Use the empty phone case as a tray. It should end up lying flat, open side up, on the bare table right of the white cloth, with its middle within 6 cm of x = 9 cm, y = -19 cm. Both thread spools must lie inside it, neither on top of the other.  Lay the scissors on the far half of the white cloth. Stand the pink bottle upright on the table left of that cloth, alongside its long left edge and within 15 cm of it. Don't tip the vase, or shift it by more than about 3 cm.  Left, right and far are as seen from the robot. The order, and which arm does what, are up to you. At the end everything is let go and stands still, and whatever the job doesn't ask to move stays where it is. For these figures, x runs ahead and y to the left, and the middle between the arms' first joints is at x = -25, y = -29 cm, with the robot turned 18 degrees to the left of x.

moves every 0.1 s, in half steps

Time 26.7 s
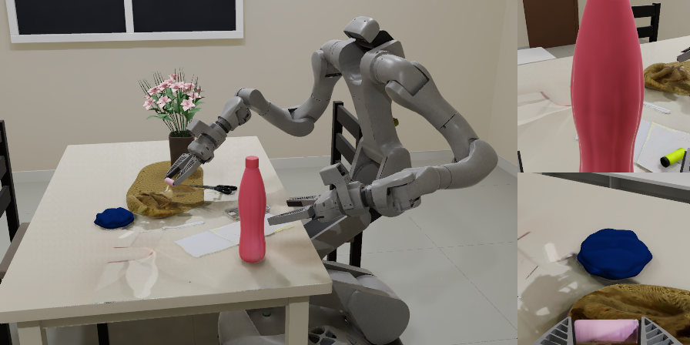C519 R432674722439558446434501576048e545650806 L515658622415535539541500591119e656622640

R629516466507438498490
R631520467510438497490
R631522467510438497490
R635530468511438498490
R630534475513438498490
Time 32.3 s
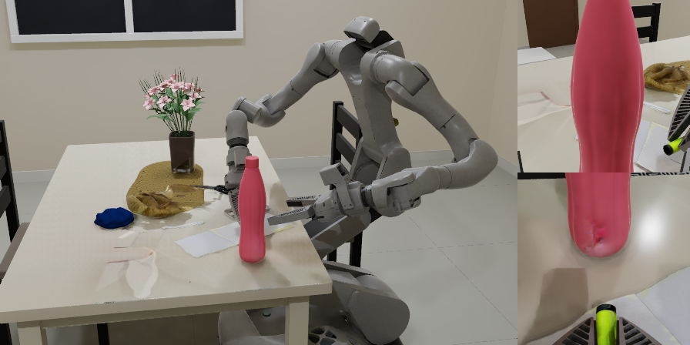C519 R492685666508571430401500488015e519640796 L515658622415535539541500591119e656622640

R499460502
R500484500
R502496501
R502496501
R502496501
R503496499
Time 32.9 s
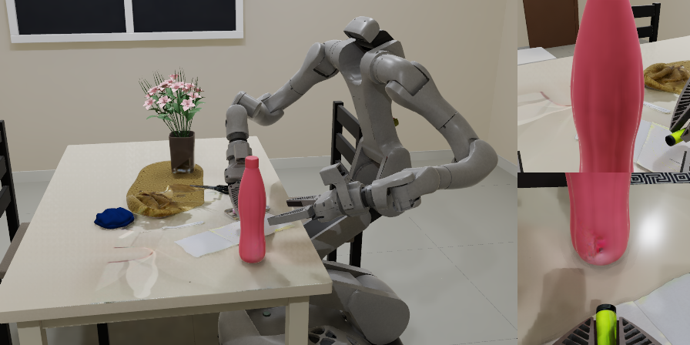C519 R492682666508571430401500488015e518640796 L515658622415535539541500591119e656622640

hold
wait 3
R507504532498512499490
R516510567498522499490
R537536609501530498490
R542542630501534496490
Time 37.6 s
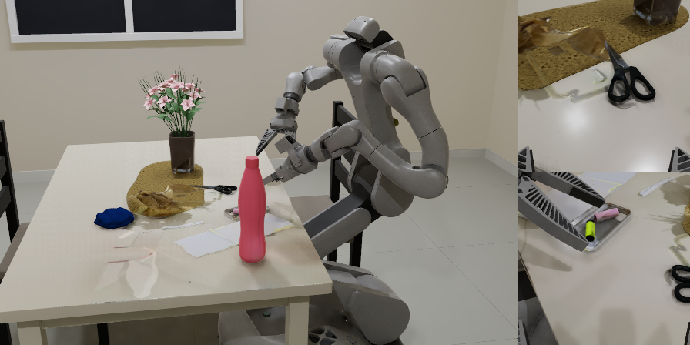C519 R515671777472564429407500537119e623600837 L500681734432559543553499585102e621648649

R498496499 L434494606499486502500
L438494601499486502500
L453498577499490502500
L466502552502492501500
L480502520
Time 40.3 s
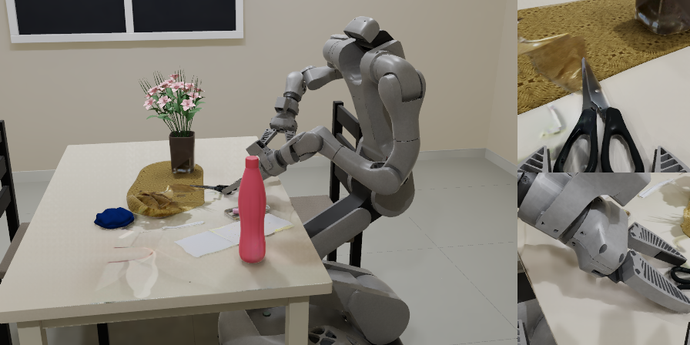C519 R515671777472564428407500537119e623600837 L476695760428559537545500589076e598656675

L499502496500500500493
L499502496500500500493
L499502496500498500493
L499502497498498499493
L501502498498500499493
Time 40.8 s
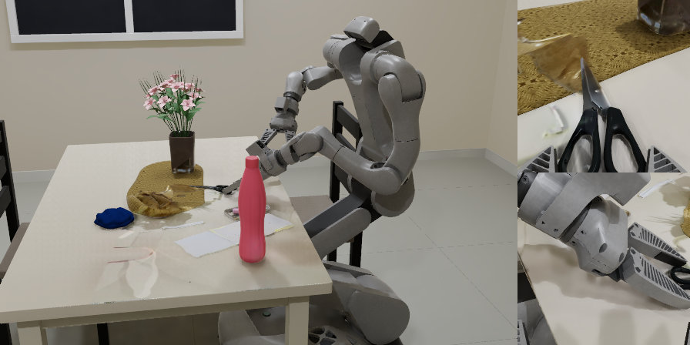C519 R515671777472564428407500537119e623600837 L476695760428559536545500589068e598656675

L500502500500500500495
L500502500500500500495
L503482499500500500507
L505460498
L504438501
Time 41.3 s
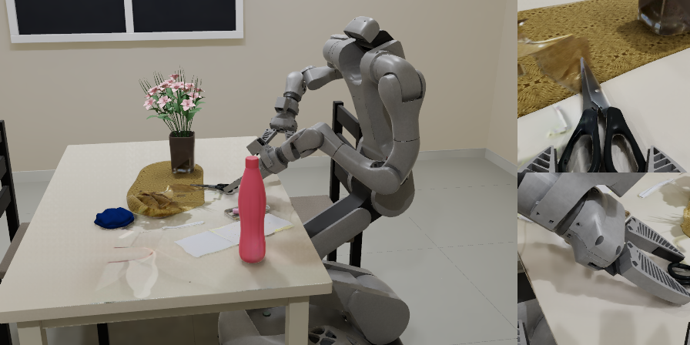C519 R515671777472564428407500537119e623600837 L477693759428560536545501589067e598656675

L501430504
L498452506
L498476506
L498490506
L498490506
L498490506
L498490506
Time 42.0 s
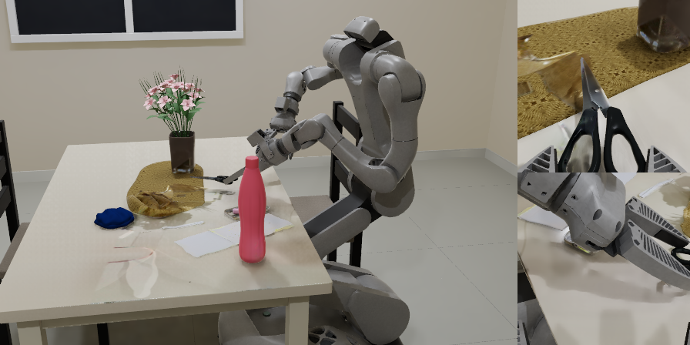C519 R515671777472564428407500537119e623600837 L477685758428559536545500590067e596656677

L500492506
L501496504
hold
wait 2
L494492464500496500500
L488486428500492500500
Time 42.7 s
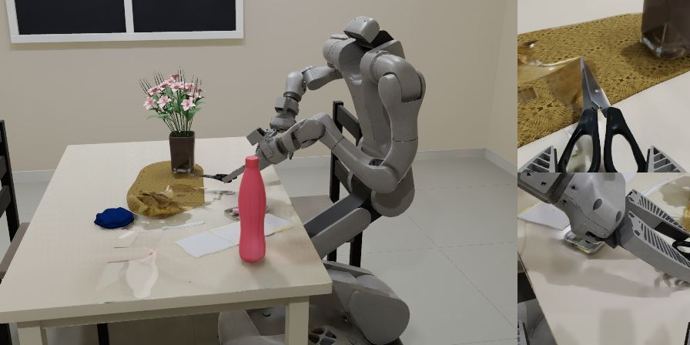C519 R515671777472564428407500537119e623600837 L475682754427558535543500590067e597656676

L494498387499486497500
L505508374501482498500
L515512369501480498500
L519510371501478498500
L519506371501476498500
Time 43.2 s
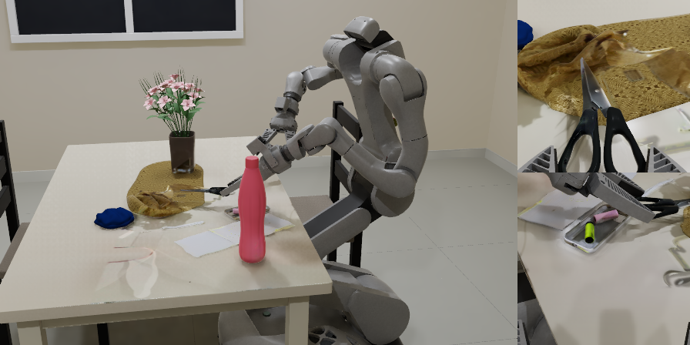C519 R515671777472564428407500537119e623600837 L475682720421558520525501597067e609656668

L520504373503476499500
L520504373503476499500
L522504374503474499500
L522506374503474499500
L522508376503474499500
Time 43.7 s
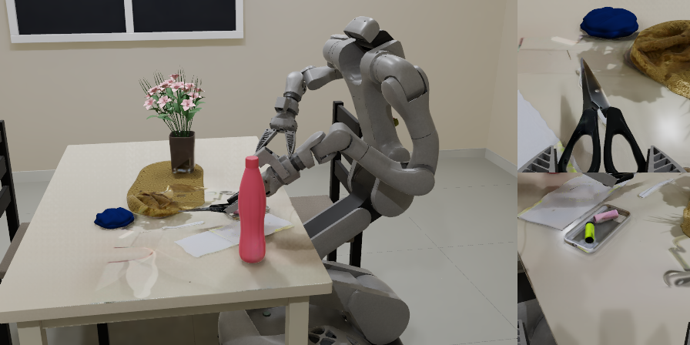C519 R515671777472564428407500537119e623600837 L478682684419558500501501600067e622654667

L520520380503474499500
L521528384503474499500
L517542419503482497500
L513548454503490497500
L507542481
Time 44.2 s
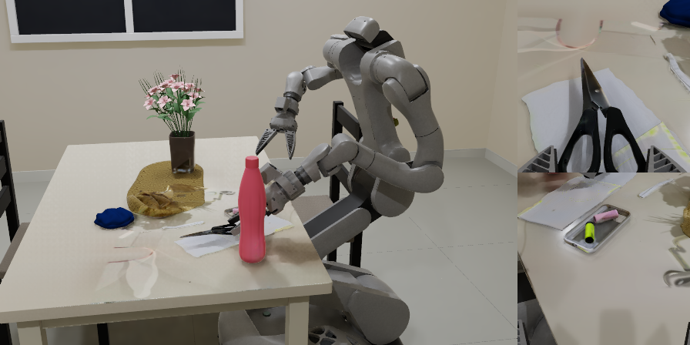C519 R515671777472564428407500537119e623600837 L482689661420559487485501599067e630652669

L504534495
L503522503502500501515
L503512503502500501515
L503508503503500499510
L503508503
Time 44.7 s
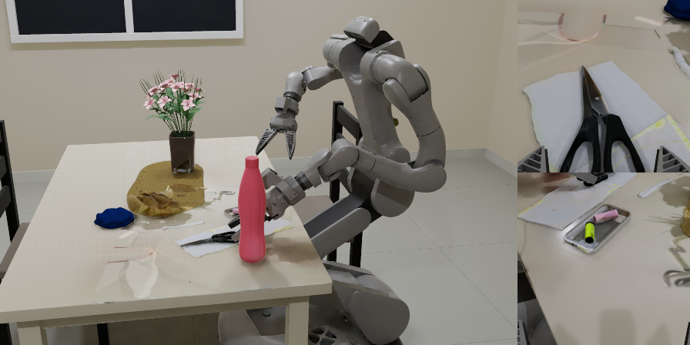C519 R515671777472564428407500537119e623600837 L482691661420558487484501599081e631651669

L503508503
L503506503
L503506503
L501504503
hold
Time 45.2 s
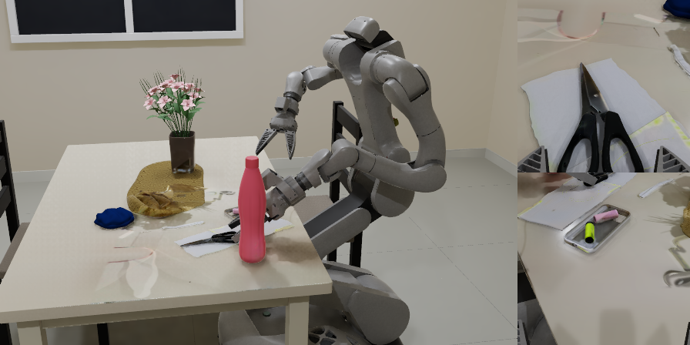C519 R515671777472564428407500537119e623600837 L482692661420559487484500599081e632651669

hold
hold
hold
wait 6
L511468504499498502500
L522438510499496504500
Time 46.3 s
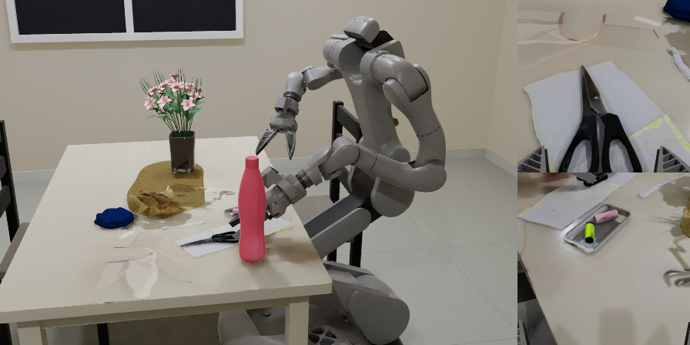C519 R515671777472564428407500537119e623600837 L483688662420558487484500599081e633651670

L542414524498492512509
L561408526495486519509
L556428516496488518535
L542452500495494513531
L522476493495498507517
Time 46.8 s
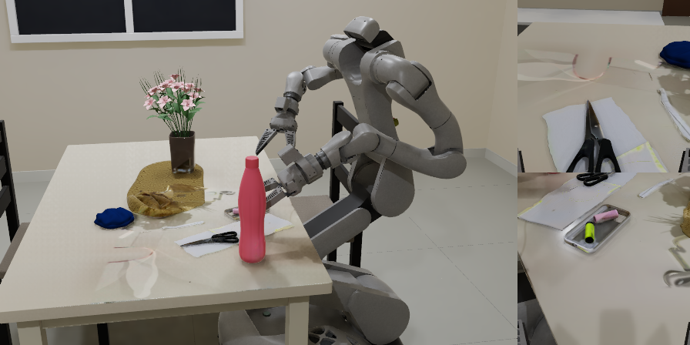C519 R515671777472564428407500537119e623600837 L493672666414548480477499597118e648644677

L510490497
L502494494
L500494494
L500494494
L500494494
L499494496
hold
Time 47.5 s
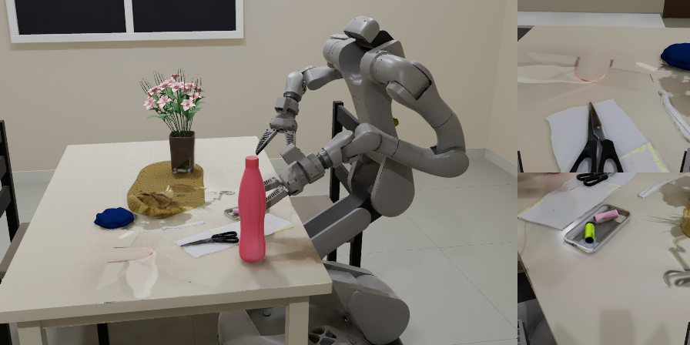C519 R515671777472564428407500537119e623600837 L494671666414547479477500597119e649643677

hold
hold
hold
hold
hold
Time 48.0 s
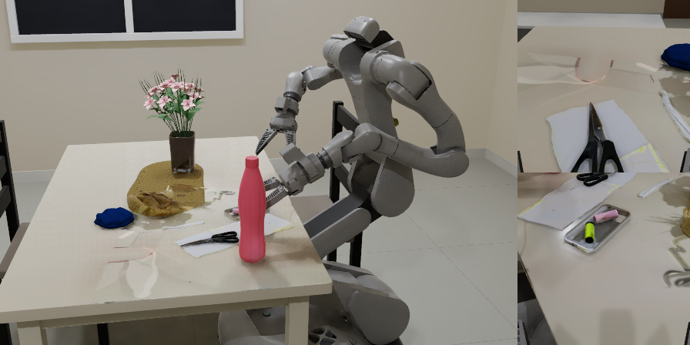C519 R515671777472564428407500537119e623600837 L494671666414547479477500597119e649643677

hold
hold
hold
hold
hold
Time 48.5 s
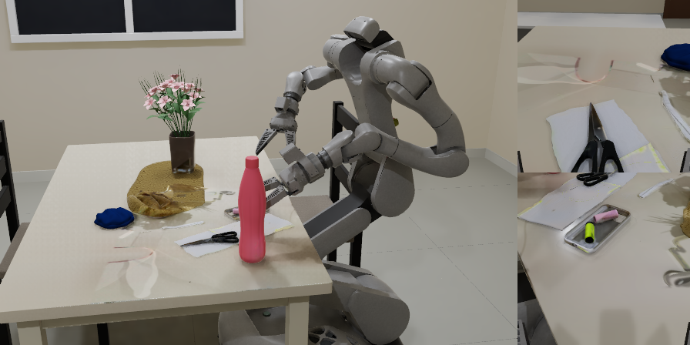C519 R515671777472564428407500537119e623600837 L494671665414547479477500597119e649643677

hold
hold
hold
hold
hold
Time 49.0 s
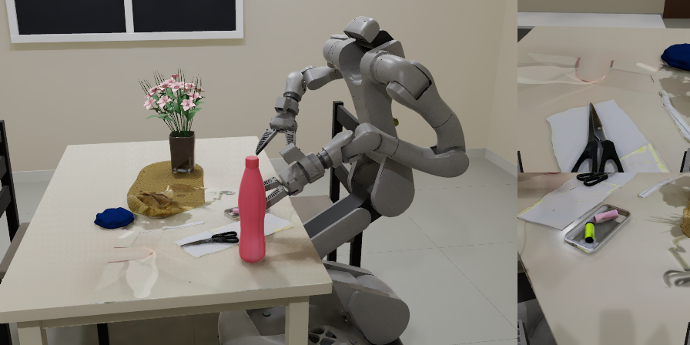C519 R515671777472564428407500537119e623600837 L494671665414547479477500597119e649643677

done
